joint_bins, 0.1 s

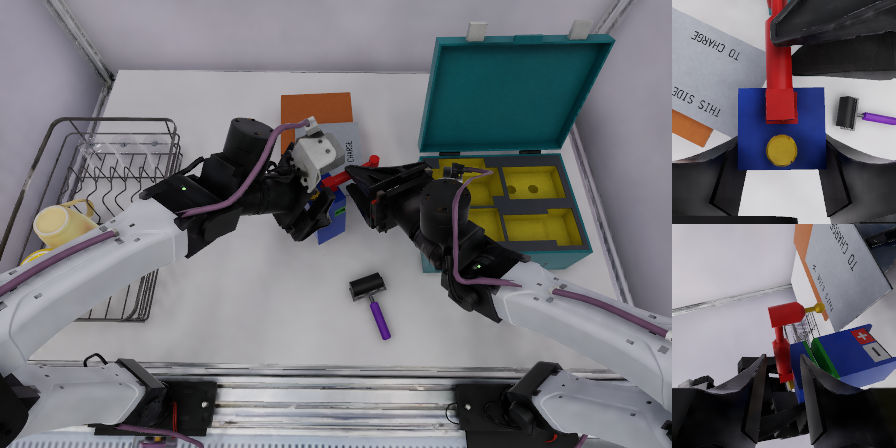R joints 39 77 36 25 10 97, 325 -29 206, 84 47 -26, -27 -6 -96, 34. L joints -35 84 59 -14 20 15, 301 33 159, 39 -69 -60, -86 -51 2, 60. Camera -1 0 728, 43 0 -90, 1 -100 0

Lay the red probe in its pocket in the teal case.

128 128 128 127 128 128 100 128 128 128 128 127 128 119
